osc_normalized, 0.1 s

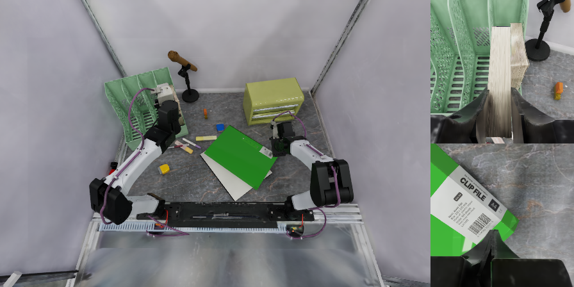R 290 -264 34, 43 6 -90, 14 -99 -1, 0. L 391 243 301, 93 33 -18, 33 -94 -1, 21. Camera -165 7 948, 49 3 -87, 1 -100 -3

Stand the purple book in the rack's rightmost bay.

[0.000, 0.000, 0.000, 0.000, 0.000, 0.000, 1.00, 0.077, 0.029, -0.004, -0.003, -0.006, 0.005, 1.00]
